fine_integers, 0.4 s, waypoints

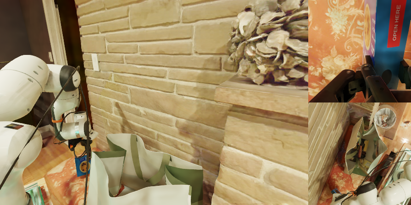R 368 482 219, 3 0 -100, 26 97 1, 32. Camera 90 -470 923, 65 68 -32, 72 -69 0
36841,48151,21948,4007,30854,108,3222

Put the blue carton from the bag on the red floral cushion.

36733,48491,18934,4016,30793,-31,3197
